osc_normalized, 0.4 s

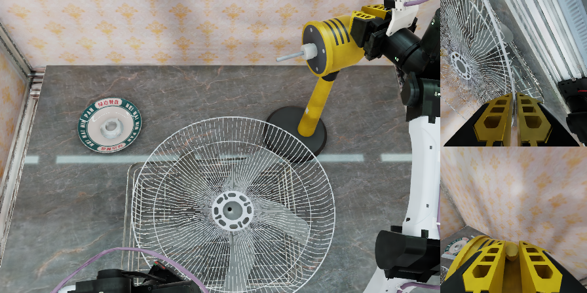R 540 -264 458, 86 49 -16, 50 -87 0, 17. L 75 83 225, 31 -22 -92, -77 50 -38, 4. Camera -27 -4 1029, 44 0 -90, 2 -100 1

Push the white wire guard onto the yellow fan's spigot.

[0.003, -0.002, 0.000, 0.000, 0.000, 0.000, 1.00, 0.001, 0.001, -0.006, 0.012, 0.000, 0.002, 1.00]
